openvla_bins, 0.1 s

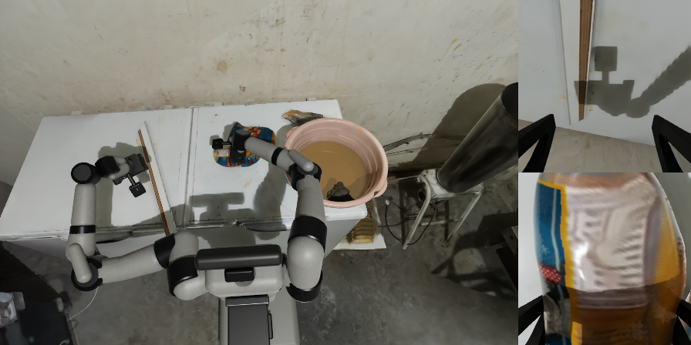R -100 -76 1210, -16 40 90, 1 -91 40, 88. L -484 -4 1030, -20 14 97, -85 47 -24, 79. Camera 1073, -2 -48 -88

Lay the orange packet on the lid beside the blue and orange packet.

127 126 125 128 128 128 255 128 128 128 128 128 128 226
